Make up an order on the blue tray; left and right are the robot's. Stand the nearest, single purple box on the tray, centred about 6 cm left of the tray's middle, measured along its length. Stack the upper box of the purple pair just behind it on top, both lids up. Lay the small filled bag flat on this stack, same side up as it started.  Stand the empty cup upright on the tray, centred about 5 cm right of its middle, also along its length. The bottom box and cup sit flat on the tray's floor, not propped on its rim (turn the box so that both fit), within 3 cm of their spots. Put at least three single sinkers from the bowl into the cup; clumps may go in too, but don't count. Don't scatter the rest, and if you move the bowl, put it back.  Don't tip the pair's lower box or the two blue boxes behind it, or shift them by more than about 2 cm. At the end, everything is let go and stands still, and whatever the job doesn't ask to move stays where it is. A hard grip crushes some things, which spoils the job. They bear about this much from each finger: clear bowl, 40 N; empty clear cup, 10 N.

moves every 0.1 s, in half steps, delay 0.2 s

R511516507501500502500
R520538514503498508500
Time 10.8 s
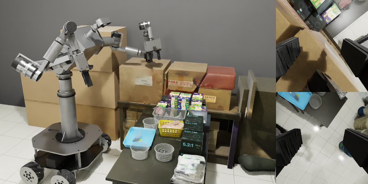C520 R435608584530595492532482407072e378584553 L536627801519598490416511447072e525616837

R533564522503496514500
R544586529502496518500
R550602533504496522500e527452505
R555610535504496522500e548432510
R554614544503496520500
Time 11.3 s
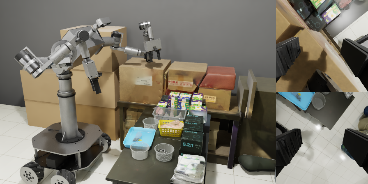C520 R446622590523597495535487407072e381578554 L536627801519598490416511447072e525616837

R553614551503496520500
R551608560505496513500
R550602569505496507500
R542588570506496504460
R535578568504498501460
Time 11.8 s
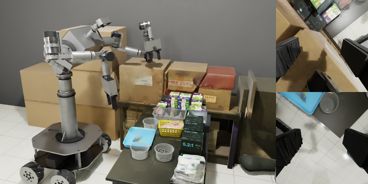C520 R463648603513599500539495408072e400562559 L536627801519598490416511447072e525616837

R537572574505498496481
R539570578506498494491
R539570584507498491500
R539570590507498489500
R539568596506498487500
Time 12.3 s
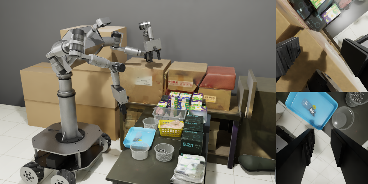C520 R477667625518598507541499409028e424560571 L536627801519598490416511447072e525616837

R540568600507498485500
R541568602507498485500
R541568602507498483500
R539566596507498485500
R538564593506498487500
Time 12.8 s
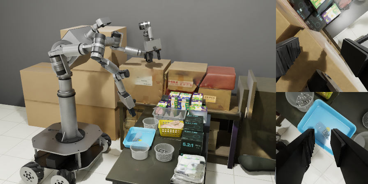C520 R493686655536592516541500409027e448570592 L536627801519598490416511447072e525616837

R539564590505500490500
R540566592504498492500
R536562583
R533556573
R525542551
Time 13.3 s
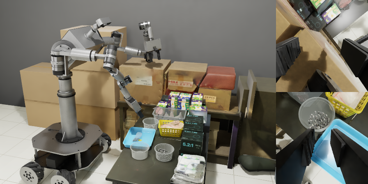C520 R506701682546586522542500409027e460588612 L536627801519598490416511447072e525616837

R513530531
R504518511
R498510494
R497506492
R497506492
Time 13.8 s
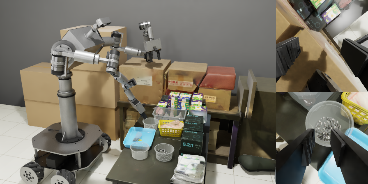C520 R512708692546586522542500409027e462596624 L536627801519598490416511447072e525616837

R499502496
hold
hold
R515510505500492500489
R529518511499482498489
R548526515501472497500
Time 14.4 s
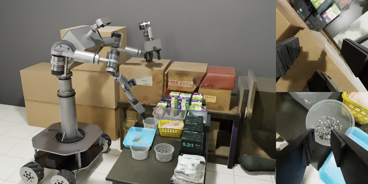C520 R512709693546586523544500410023e461597624 L536627801519598490416511447072e525616837

R552530520502468499500
R535524509501482502500
R531528508503486501500
R537536514502480499500
R522542509501490502500
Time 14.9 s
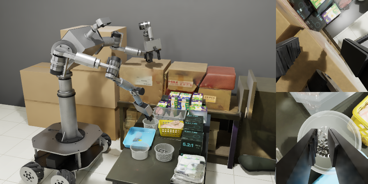C520 R523715697540585533564499423017e460607626 L536627801519598490416511447072e525616837

R509542507503498501500
R504536505
R499534503
R499518503
R499504503
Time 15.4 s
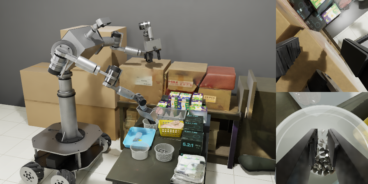C520 R528724698538585536570499429017e455620631 L536627801519598490416511447072e525616837

hold
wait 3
R498504501
R499508503
R496510499
R492510495
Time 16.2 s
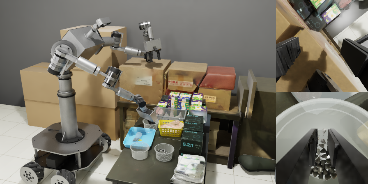C520 R528727698538585536570499429017e454623633 L536627801519598490416511447072e525616837

R493510492
R494510494
R497506497
hold
hold
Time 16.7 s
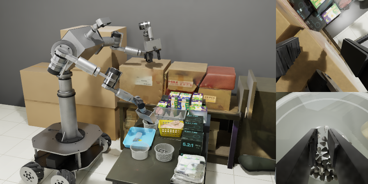C520 R527729698538585537570500428017e454624633 L536627801519598490416511447072e525616837

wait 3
R497500499
R500498500
R499498496
R494500496
R497502497
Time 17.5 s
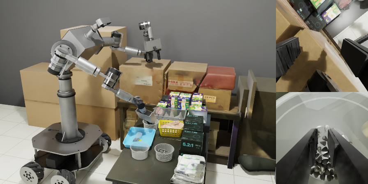C520 R527729698538585537570500429017e454624632 L536627801519598490416511447072e525616837

R499504498
R499502498500500500488
R498500501501500502488
hold
hold
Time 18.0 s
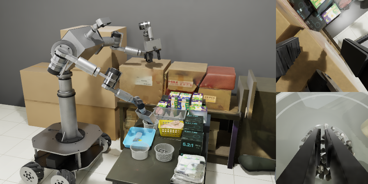C520 R526729697538585537570500429007e454624631 L536627801519598490416511447072e525616837

hold
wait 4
R497490499
R496480495
R488464485
R482450479
